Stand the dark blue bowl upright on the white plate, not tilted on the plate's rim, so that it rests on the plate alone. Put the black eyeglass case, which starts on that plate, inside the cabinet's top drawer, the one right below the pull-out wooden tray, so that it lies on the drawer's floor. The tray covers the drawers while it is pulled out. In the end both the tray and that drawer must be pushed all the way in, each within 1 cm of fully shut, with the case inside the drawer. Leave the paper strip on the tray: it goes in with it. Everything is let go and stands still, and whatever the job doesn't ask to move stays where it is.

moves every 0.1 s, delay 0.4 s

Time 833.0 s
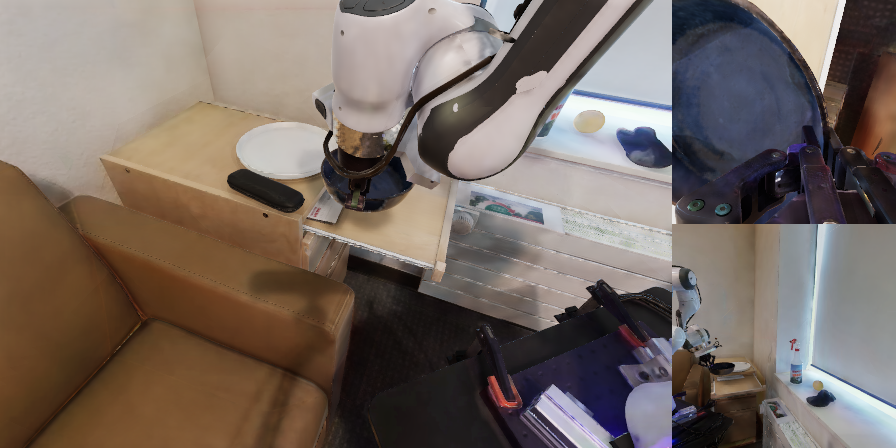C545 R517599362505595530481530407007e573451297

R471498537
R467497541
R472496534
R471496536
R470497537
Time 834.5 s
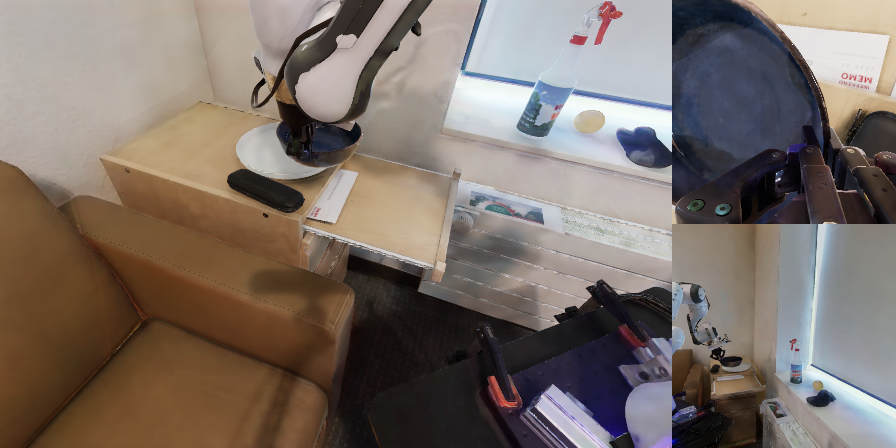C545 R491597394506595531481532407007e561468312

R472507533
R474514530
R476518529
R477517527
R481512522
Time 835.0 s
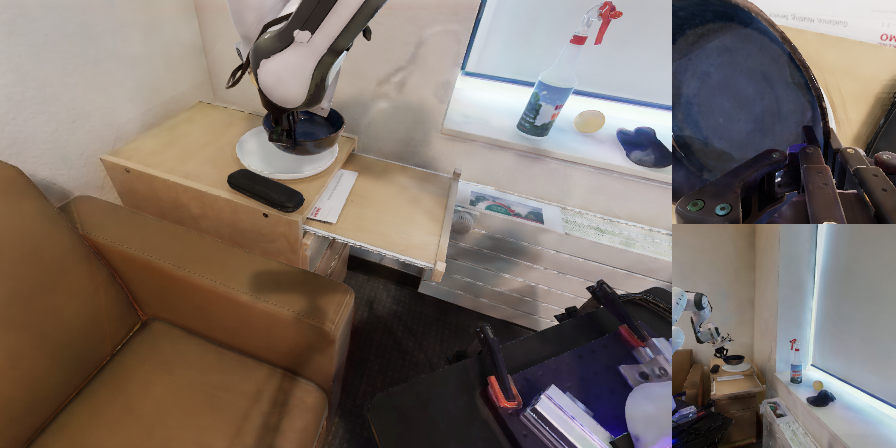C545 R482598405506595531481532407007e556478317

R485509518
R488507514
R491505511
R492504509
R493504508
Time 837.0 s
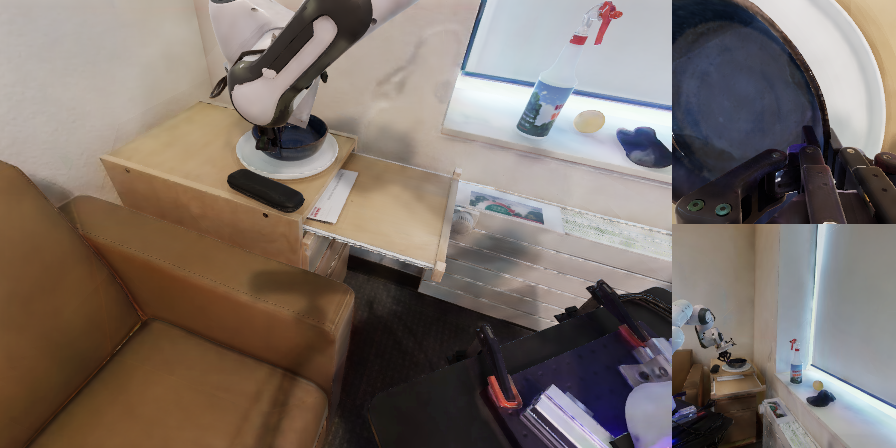C545 R473610416507595531482531407007e550498324

R501504498
R501504498500500500540
R501504498500500500540
R501503498500500500540
R500499500500500501533
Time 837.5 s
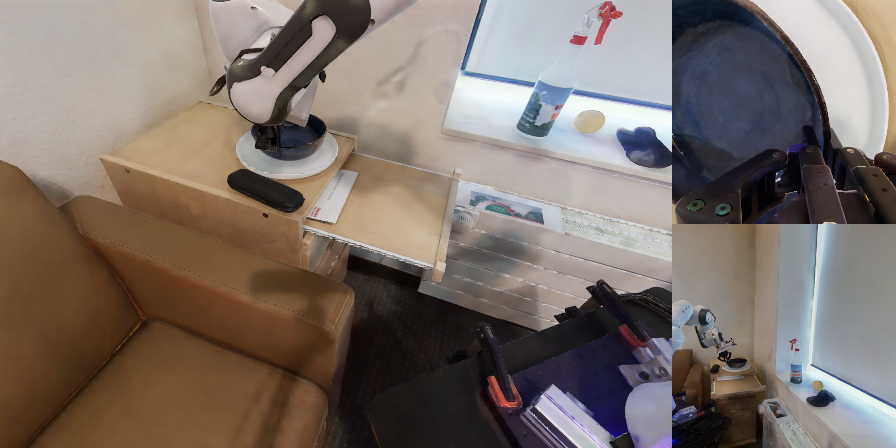C545 R472610416506595530483531407007e550499324

R498493502501500501524
R497492502501500501515
R498493501501500501506
R500495500
R501496499
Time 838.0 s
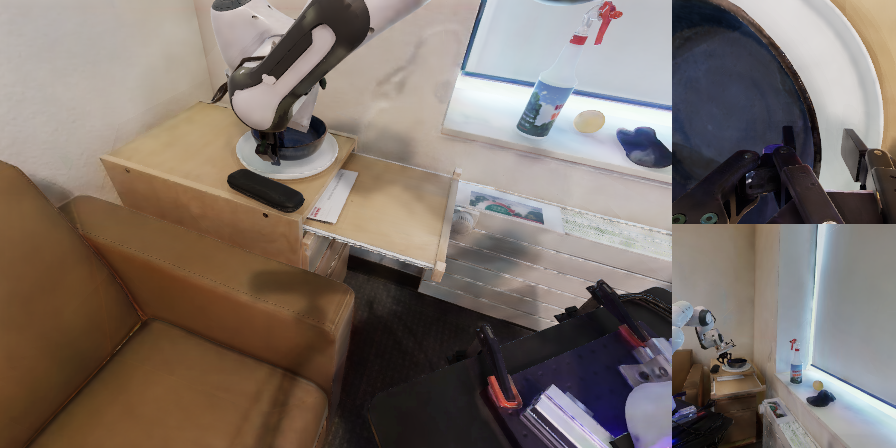C545 R473612415507595529483530406040e550500324

R502497498
R502497498
R503498498
R503499498
R503500497
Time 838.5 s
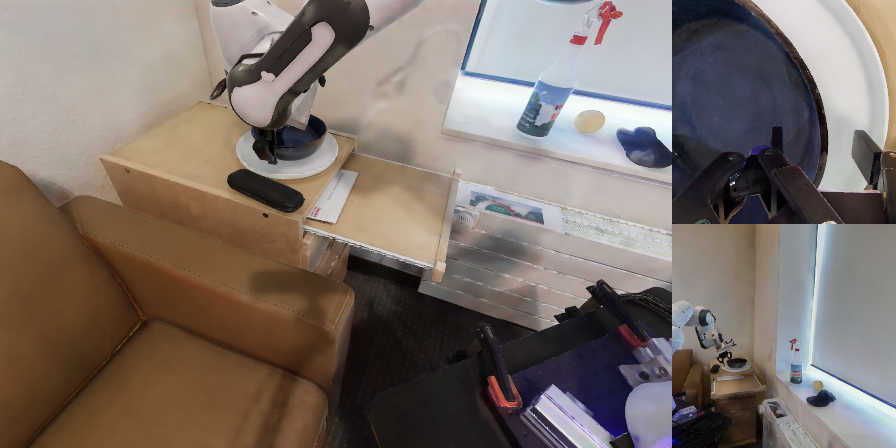C545 R472611416506595530483531406051e550500324

R502485493
R501470488
R507454477497503502500
R514444466495505504500
R527458460491509506534
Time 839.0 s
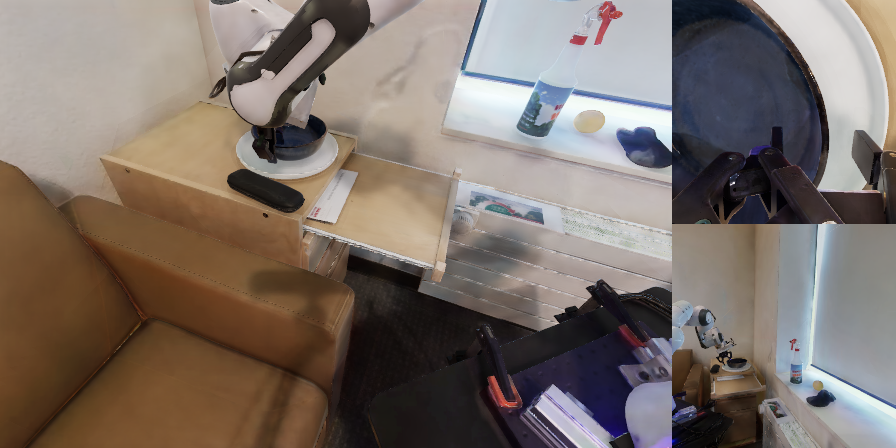C545 R472610416506595530483531406051e551498324

R539475458489511507534
R543491462489512508532
R545502464489512509522
R543505465488513510513
R538505467489512510500
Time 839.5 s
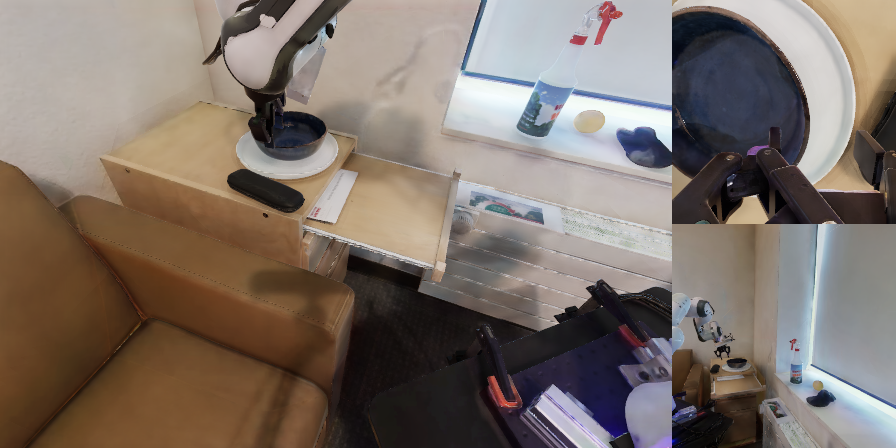C545 R473597410503596527479527406053e554486321

R538502468489511510500
R538501468489511510500
R535499471490509510500
R536499472490509510500
R537498473490510510500
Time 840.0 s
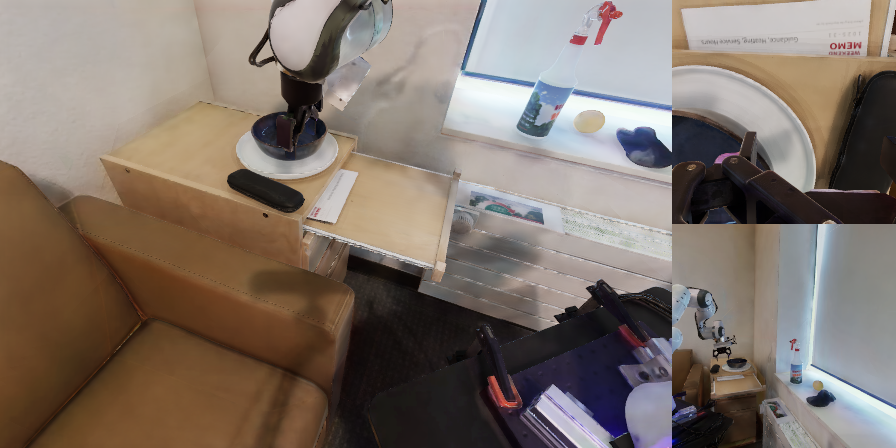C545 R490597397494599511462508408085e566471320

R534498475491509510500
R535498476491509510500
R535498476491509511500
R532498478491509510500
R534498479491509510500
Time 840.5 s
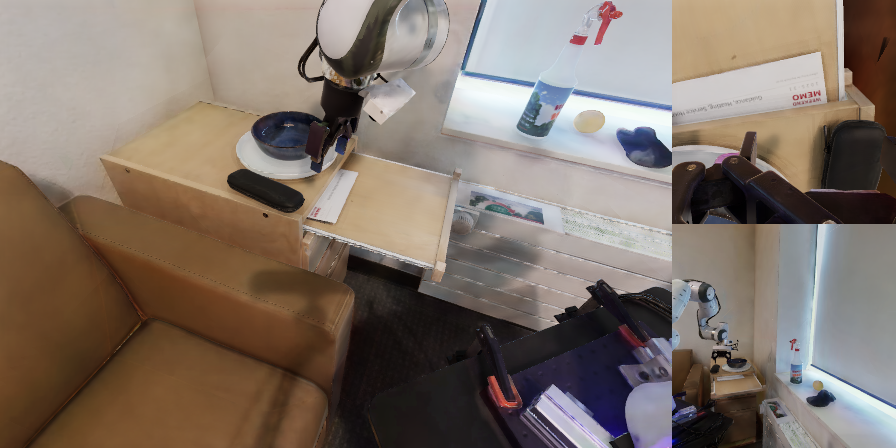C545 R504599386483599498449489415085e578463320

R534498480491510510500
R531497482492509510500
R532497482492509510500
R533496483492510511500
R530496485492509510500
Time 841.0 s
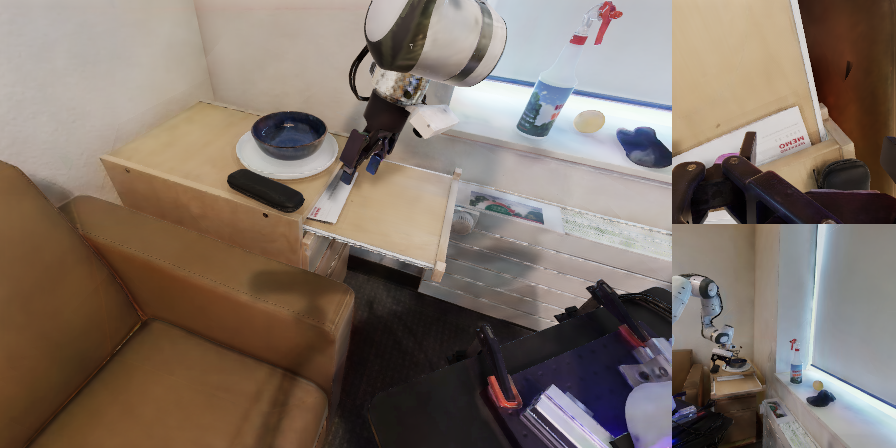C545 R518601376470595487441471425085e590458319

R531496485492509511500
R531496484491509511500
R528494484490509511500
R530493485490509512500
R530492486490509512500
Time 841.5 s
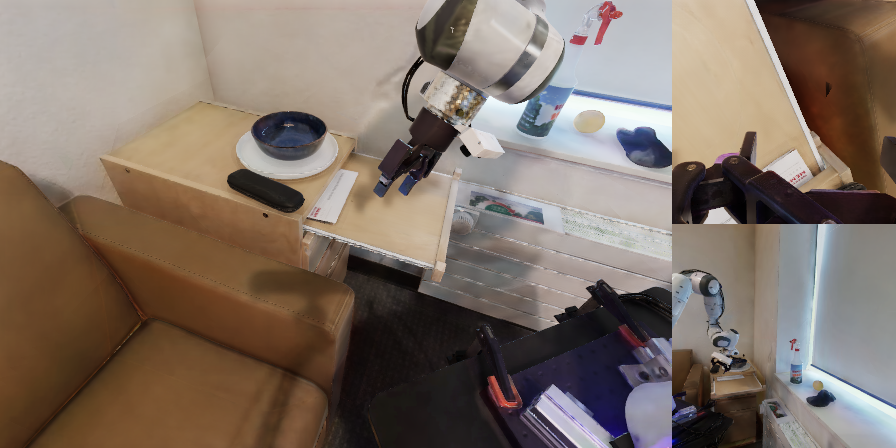C545 R533603367457588480435455439085e602455319

R528492488491509512500
R529493489490509513500
R529494489490509513500
R526495492491508513500
R526504495490508516500
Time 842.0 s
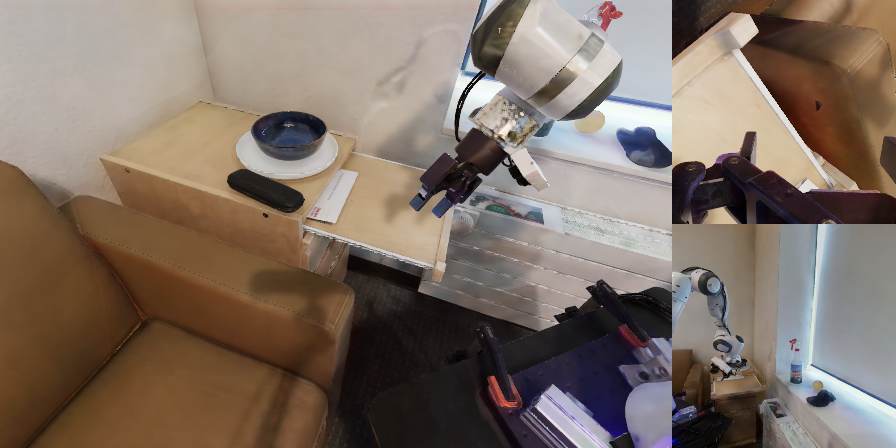C545 R548605358445580475434440455085e614455317

R524512497489508519500
R515512502492507517500
R508521508493505518500
R501524515494503518500
R498526518495501518500
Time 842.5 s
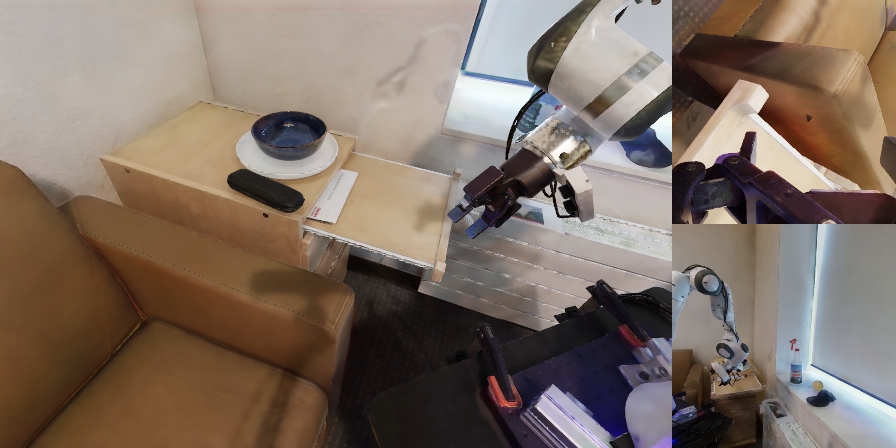C545 R562606350433569472437427472085e624456316

R498525519496500516500
R499523519497500514500
R499521519498499512500
R499517518499499511500
R499515517499498510500
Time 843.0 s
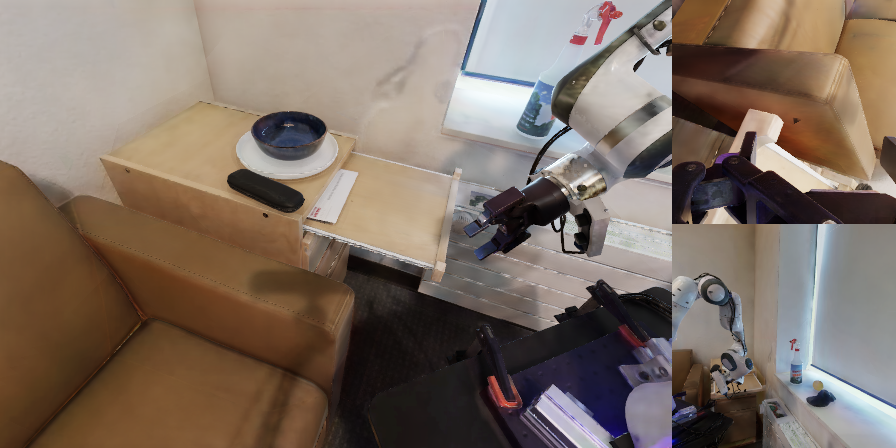C545 R567613346421554472449416484085e636466323

R500514516499498509500
R501514515499498508500
R502514515500498508500
R502512514500498507500
R502510513500498506500
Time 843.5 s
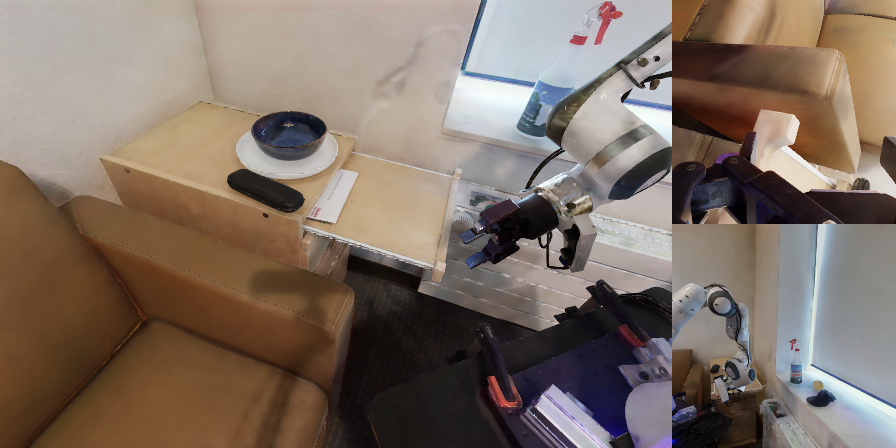C545 R566619348415544471457410487085e642477328

R502507512500498505500
R503505511501498504500
R503504511501498504500
R504504511501498503500
R504504511501499503500
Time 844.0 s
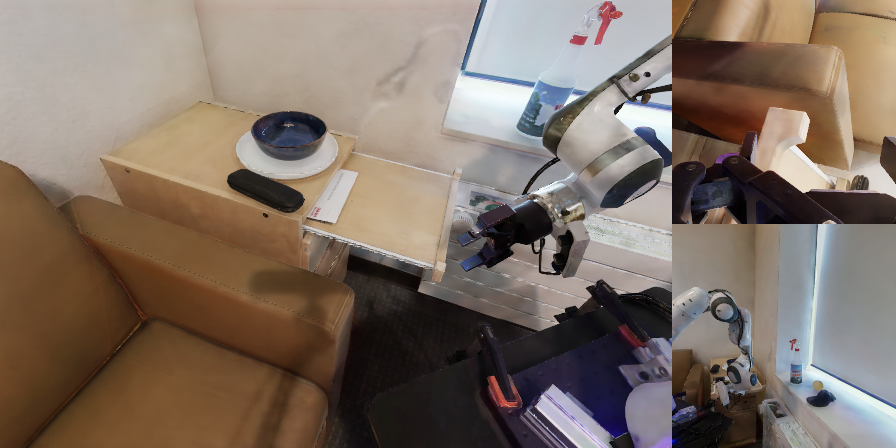C545 R566622349413540470461408489085e645482330

R503504509
R501503506
R500501503
hold
hold
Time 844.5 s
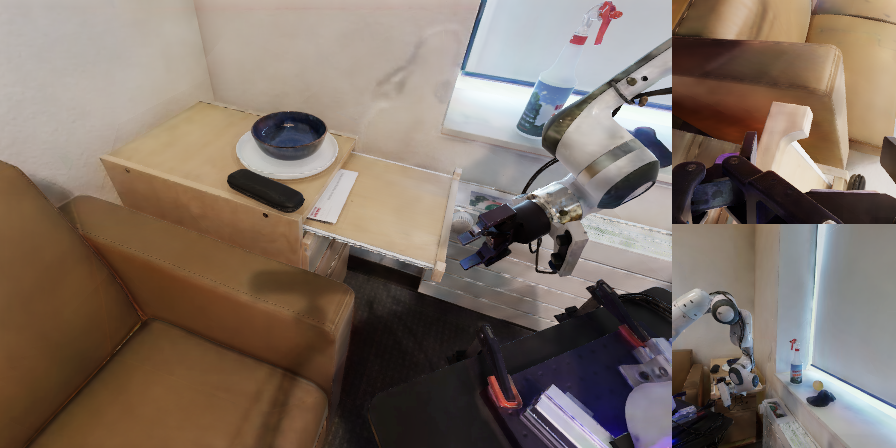C545 R566622350413538469464407488085e646485331

R500498499
R500498499
R500498499
R500498499
R500498499
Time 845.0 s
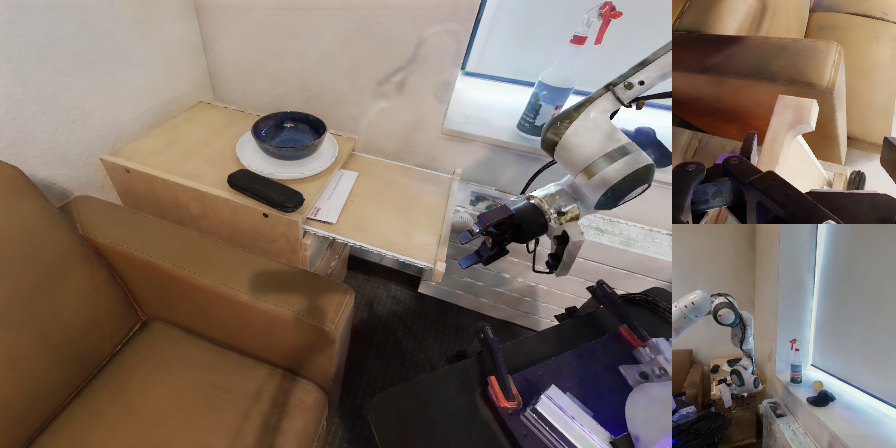C545 R566623352412537470465407488085e646487332

R500498499
R500498499
R494500501
R489503504
R483503506
R479505508
R476507510
R474509512
R467510518498502502500
R460511522497503506500
R453512526496503510500
R446512530495504513500
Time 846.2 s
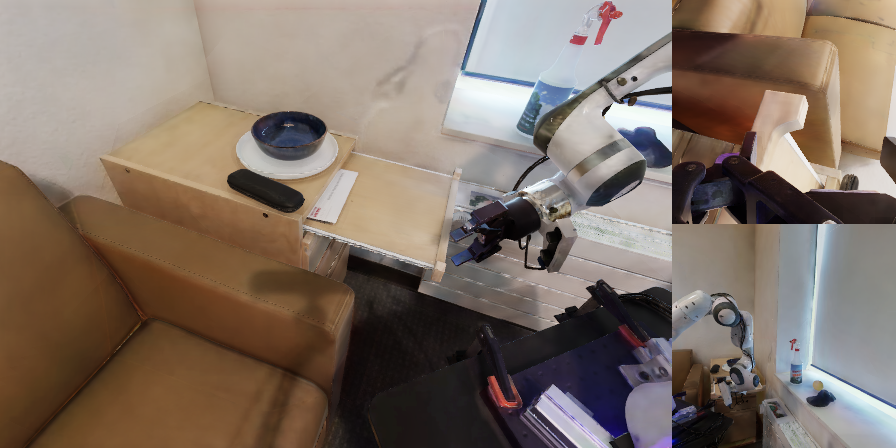C545 R562622352413536468467407485085e645487333

R446512530495504514500
R445512531495504515500
R444510531494504515500
R448509530494504515500
R447509530494504515500
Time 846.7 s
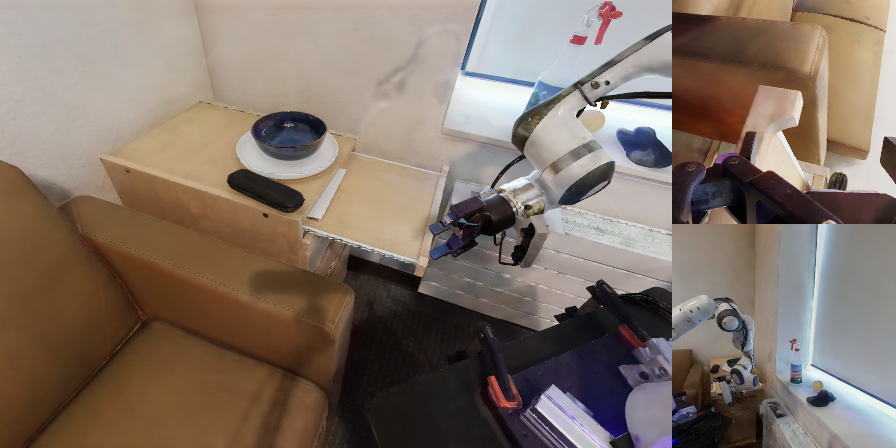C545 R551622356411529465475404484085e643494337

R446509531494504515500
R449510530494504514500
R448510530494503514500
R447510531494503515500
R450510529494503514500
